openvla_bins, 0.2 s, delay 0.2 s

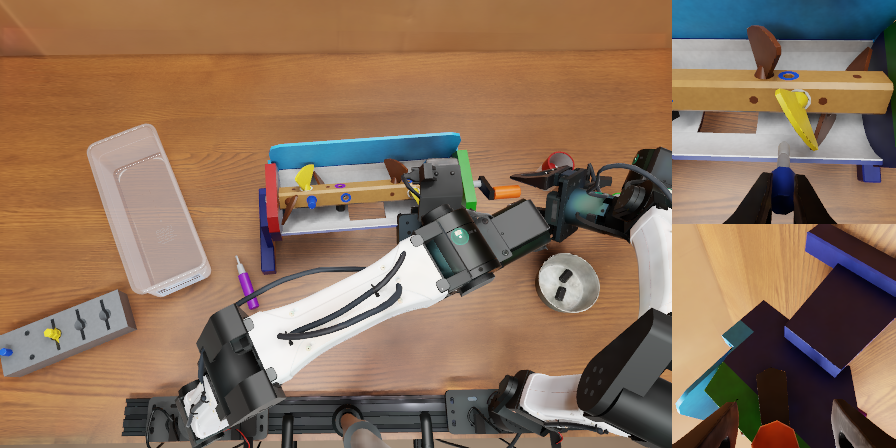R 297 -51 792, -67 -27 69, 6 91 42, 50. L 126 -10 715, -8 -31 95, 100 -7 6, 11. Camera 917, 1 -33 -94

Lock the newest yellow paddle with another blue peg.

128 128 128 128 128 128 132 128 127 127 129 128 128 0
